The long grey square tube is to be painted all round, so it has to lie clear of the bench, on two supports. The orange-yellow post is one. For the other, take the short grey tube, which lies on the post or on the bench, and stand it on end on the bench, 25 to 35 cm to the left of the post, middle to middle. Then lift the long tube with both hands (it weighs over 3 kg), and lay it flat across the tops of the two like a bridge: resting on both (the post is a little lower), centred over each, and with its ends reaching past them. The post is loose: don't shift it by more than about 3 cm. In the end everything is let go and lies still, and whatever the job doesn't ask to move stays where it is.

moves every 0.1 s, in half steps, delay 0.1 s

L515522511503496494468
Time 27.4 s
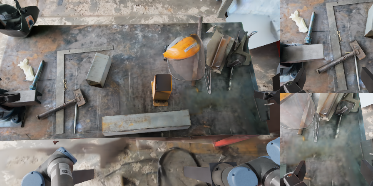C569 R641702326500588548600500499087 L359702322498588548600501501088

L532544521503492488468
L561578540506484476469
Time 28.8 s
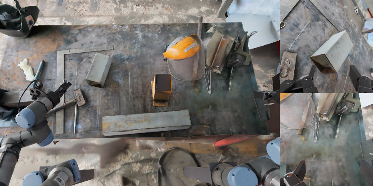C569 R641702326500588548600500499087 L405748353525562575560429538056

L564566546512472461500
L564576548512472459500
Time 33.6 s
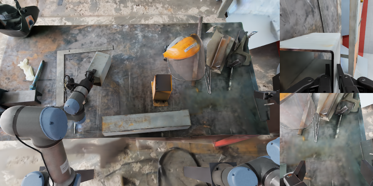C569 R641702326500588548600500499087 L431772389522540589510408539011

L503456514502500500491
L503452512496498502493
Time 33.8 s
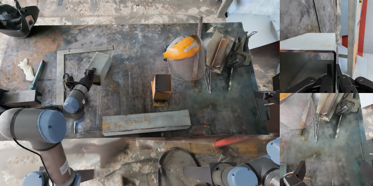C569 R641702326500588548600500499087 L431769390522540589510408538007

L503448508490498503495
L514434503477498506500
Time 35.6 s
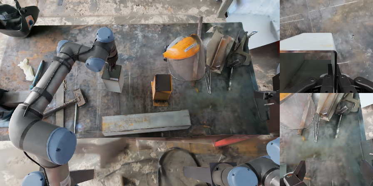C569 R641702326500588548600500499087 L464757384500600499516501599005

L510528503
L502514504
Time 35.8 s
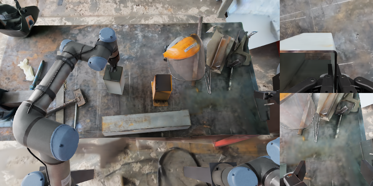C569 R641702326500588548600500499087 L465760384499600496516504599005

L502506504
L500498504
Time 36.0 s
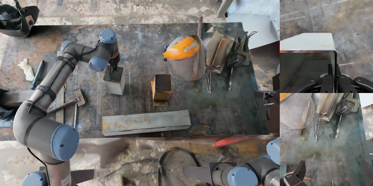C569 R641702326500588548600500499087 L466761384499600497516504599005

L502498504
L502498504
L502498504
L500498504
hold
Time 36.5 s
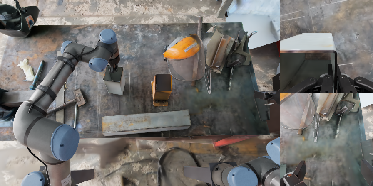C569 R641702326500588548600500499087 L466762384499600497516503599005

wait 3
L500502500
L500504500500500498496
L500508500
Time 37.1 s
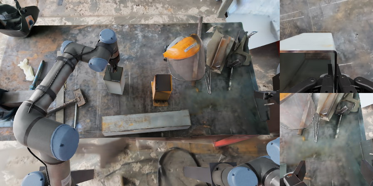C569 R641702326500588548600500499087 L466761384499600497516503599005

L498508498
L498504498
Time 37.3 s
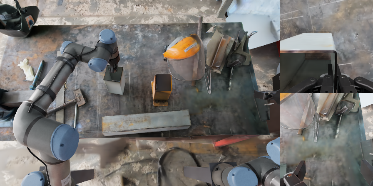C569 R641702326500588548600500499087 L466762384500600497516503599005

L498504498
L500502498500500498540
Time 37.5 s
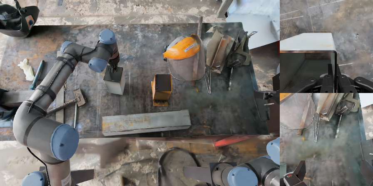C569 R641702326500588548600500499087 L465763384500600497516503599005

L500502498500500498540
L500502498500500500540
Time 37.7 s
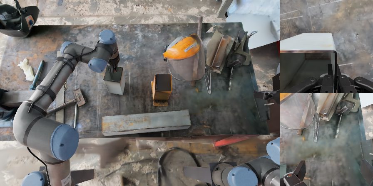C569 R641702326500588548600500499087 L466763384501600497516503599011

L498502498500500500539
L498502498500500500527
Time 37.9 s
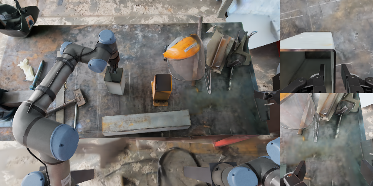C569 R641702326500588548600500499087 L465763384501600498516502599035

L500504496500500500515
hold
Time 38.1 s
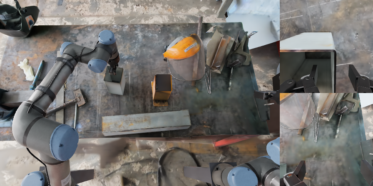C569 R641702326500588548600500499087 L465763384501600498516502599055

hold
hold
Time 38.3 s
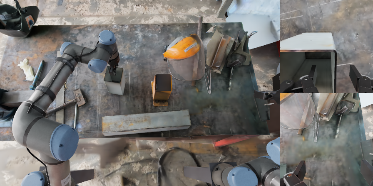C569 R641702326500588548600500499087 L465763384501600498516502599056

hold
R488516501497498506468 L500470500
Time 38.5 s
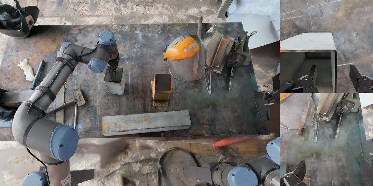C569 R641702326500588548600500499087 L465763384501600498516502599056

R478532502495496510468 L500442500
R455556504490494519470 L495402488502504496500
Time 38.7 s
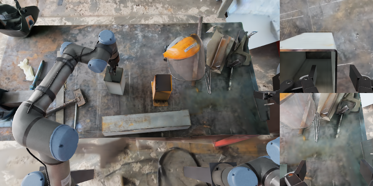C569 R640703326499588547600502500077 L465761384501600497516502599056

R444566503488492525488 L490386473507508495500
R434572498487490531500 L469412439516520483500
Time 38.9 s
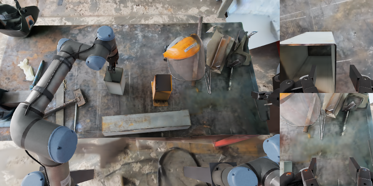C569 R636708326492589544600508502055 L465752383502600498517501599056

R432568494487490533500 L454454411522530476500
R432564492485490533500 L437492398527538470500
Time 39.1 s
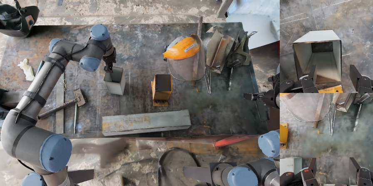C569 R630714326482590540598518505056 L462744377507600503523495597056

R433562490485490533500 L438494404529538470500
R435558488485488533500 L436506412529538470500
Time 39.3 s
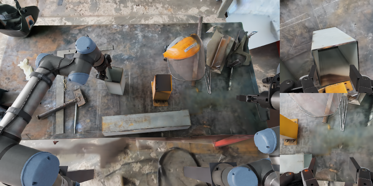C569 R624720325471589535596528506056 L457743368517598510534484593056

R433558486485488533500 L438506414529538470500
R435556484485490533500 L439510418527538470500
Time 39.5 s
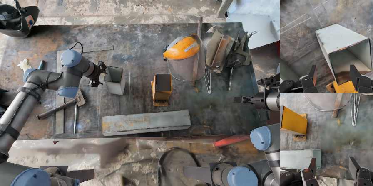C569 R618725324461587530592538508056 L451744360528595516543473586056

R437556482485490533500 L443512421527538470500
R439556482485490533500 L447518421527538470500
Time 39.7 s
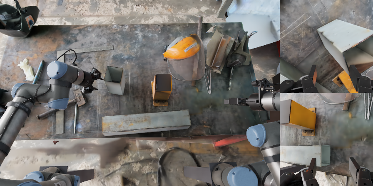C569 R612730322451584524587548509056 L446745352539590520550461578056

R441558483485488533500 L449518421529538470500
R443562483487490533500 L453524421529538470500
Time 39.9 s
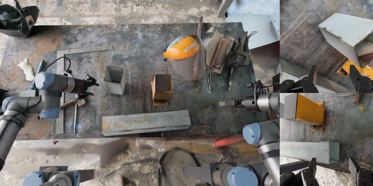C569 R606735321442579519581557510056 L441746345550584522554450568056

R445564483487490533500 L457528422529538470500
R445570483485490533500 L467536423527538472500
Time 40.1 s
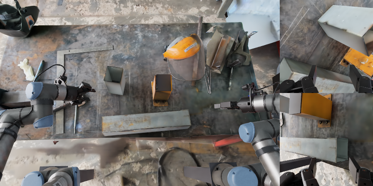C569 R601741319433573513575566510056 L437748338560577523557439556056

R447572483485488533500 L475538423527536472500
R451578486485490533500 L485546424525534472500
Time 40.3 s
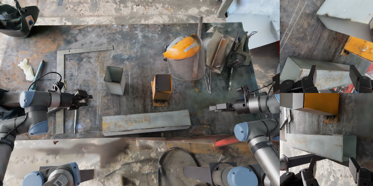C569 R596747318426567508567574509056 L434752330569569521557430543056

R455582488487490531500 L493550425525532472500
R459586490488492527500 L509564422524534474500
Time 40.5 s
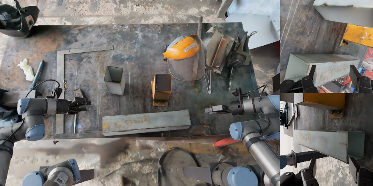C569 R592754316419559502559581508056 L433756323577561519554422532056

R463586493488492525500 L522572418526534474500
R468576495490494519500 L533574427522528478500
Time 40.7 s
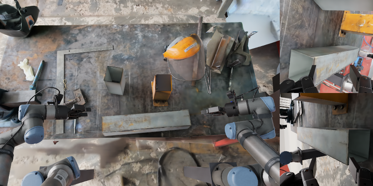C569 R588762316414552498552585506056 L434761316583553515550416520056

R474568496493494515500 L538568439516522481500
R482548498497496510500 L534550459509514489500
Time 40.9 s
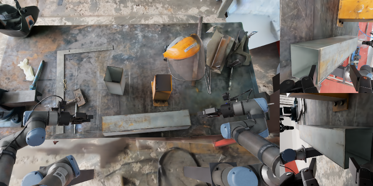C569 R585768315412546495546589504056 L437768309588546511546411509056

R488538499497498508500 L529538468507510493500
R494516499 L513518485504504496500
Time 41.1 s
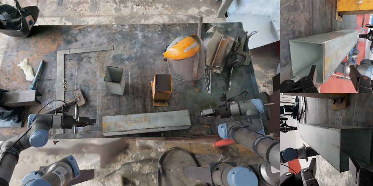C569 R584773315410543493543590504056 L440773306590543508543410505056

R498508498 L507510495
hold
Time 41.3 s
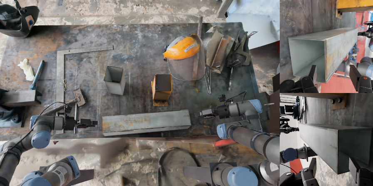C569 R583774315410542493542591503056 L441774304590542507542409503056

hold
hold
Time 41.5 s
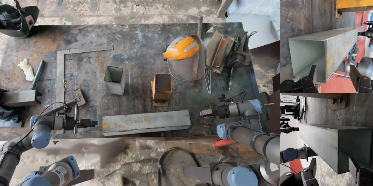C569 R583774315410542493542591504056 L441774304590542507542409503056

hold
R486506499 L516508501
R472514499 L530514501
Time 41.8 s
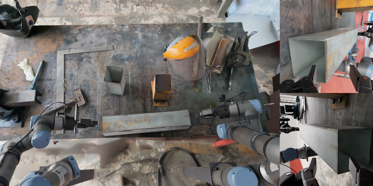C569 R583774315410542493542591503056 L441774305590542507542409503056

R452524500 L550524501
R444530499500498500500 L556528501498498500500
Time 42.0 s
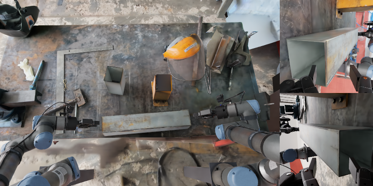C569 R580776315410542493542591503056 L445776305590542507542409503056

R444530497 L552528501
R450526497 L544522500
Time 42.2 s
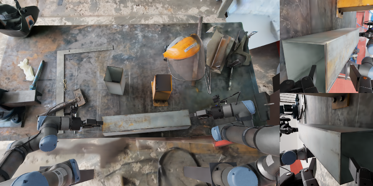C569 R575778315410542493542591504056 L450779305590542508542409503056

R464518501 L530514501
R472514499 L522512500
